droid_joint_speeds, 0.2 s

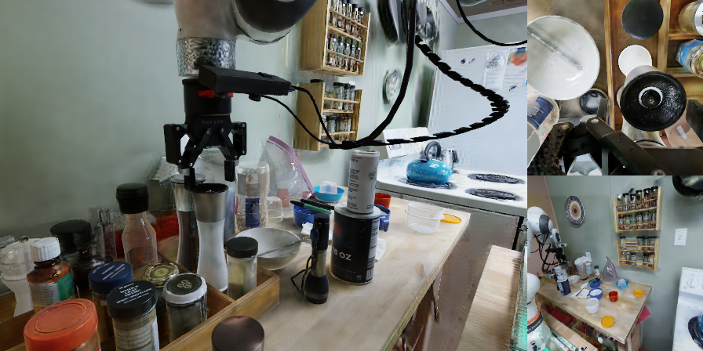R joints 20 27 28 -94 -16 118 53, 488 455 195, 1 -2 -100, 1 100 -2, 76. Camera 110 721 313, 68 -70 -22, -72 -70 2

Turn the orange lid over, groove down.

[-0.25, -0.36, 0.07, -0.24, 0.33, -0.18, -0.29, 0.13]
